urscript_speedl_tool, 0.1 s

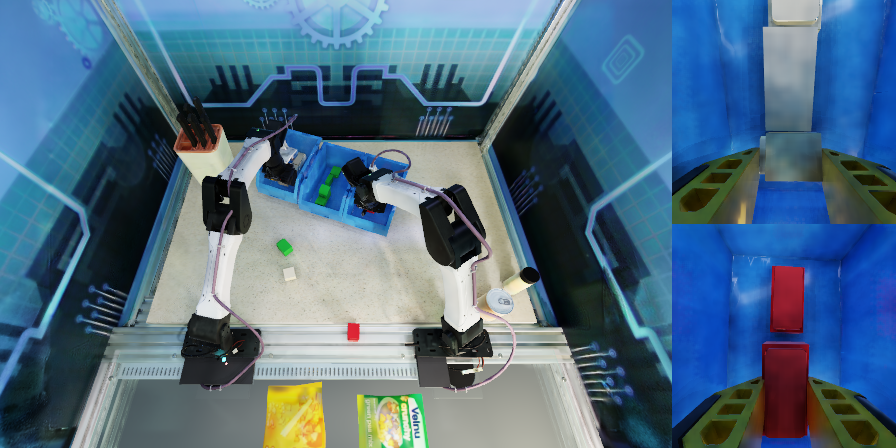R 118 797 539, 19 88 43, 94 -4 -34, 31. L -185 814 645, 7 98 19, 94 0 -35, 42. Camera 847, 0 87 50, 100 0 0

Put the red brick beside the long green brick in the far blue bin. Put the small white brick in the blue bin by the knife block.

speedl(in_tool([0.000, 0.001, -0.006, -0.03, -0.01, 0.03]), a=5) # right
rq_move(255) # right
speedl(in_tool([0.003, 0.000, -0.008, 0.00, 0.00, 0.00]), a=5) # left
rq_move(255) # left
